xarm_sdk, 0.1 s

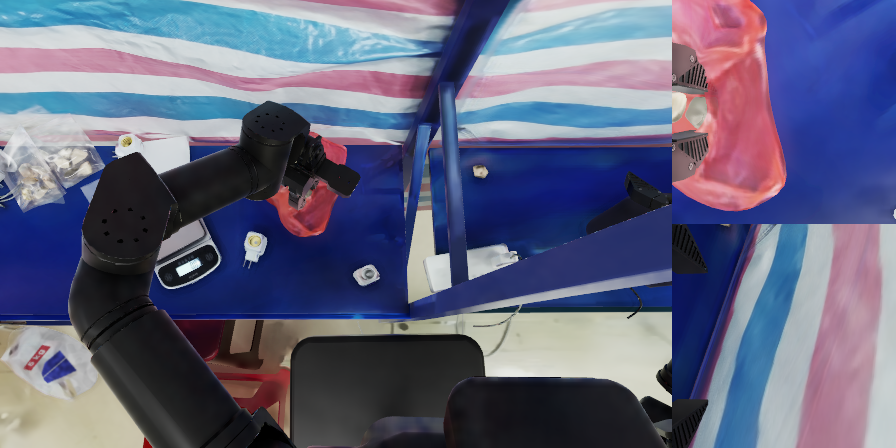R 484 -440 158, 75 32 -58, 38 -92 -2, 108. L 462 222 21, 0 1 -100, -85 52 0, 34. Camera 172 155 951, 23 0 -97, 0 -100 0
right.set_servo_cartesian([483.6, -440.1, 157.9, -178.0, -54.8, 20.9])
right.set_gripper_position(850)
left.set_servo_cartesian([462.1, 222.0, 21.0, 180.0, 0.4, -121.6])
left.set_gripper_position(267)

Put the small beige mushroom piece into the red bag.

left.set_servo_cartesian([461.5, 224.1, 53.7, 179.9, 0.3, -119.3])
left.set_gripper_position(270)
